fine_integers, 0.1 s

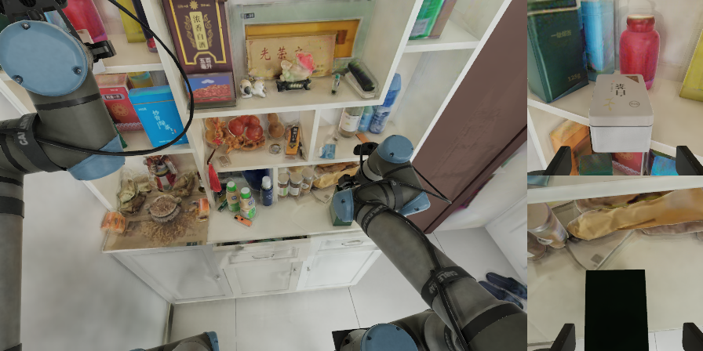R 484 -378 227, 34 -3 -94, -9 -100 0, 88. L 511 328 732, 85 41 -34, 43 -90 0, 87. Camera -44 -18 972, 64 -4 -77, -8 -100 -2
48448,-37794,22699,30792,-1342,5429,8758,51083,32807,73177,-23275,-5337,-16255,8711

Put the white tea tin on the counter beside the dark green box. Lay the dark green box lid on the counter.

48406,-36773,20789,30807,-1339,5397,8760,51092,32823,73169,-23285,-5336,-16253,8755
